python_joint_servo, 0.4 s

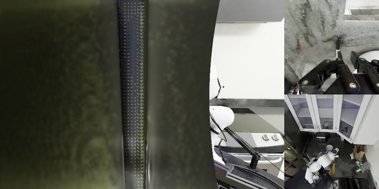R joints -46 32 43 -138 -21 181 -35, 576 68 95, 35 29 -89, -69 72 -3, 26. Camera -346 808 785, 69 -64 -34, -68 -74 0
arm.servo_j([-0.811, 0.553, 0.755, -2.411, -0.375, 3.153, -0.617])
arm.gripper.move(0.026)

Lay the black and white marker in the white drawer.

arm.servo_j([-0.876, 0.680, 0.812, -2.344, -0.386, 3.179, -0.675])
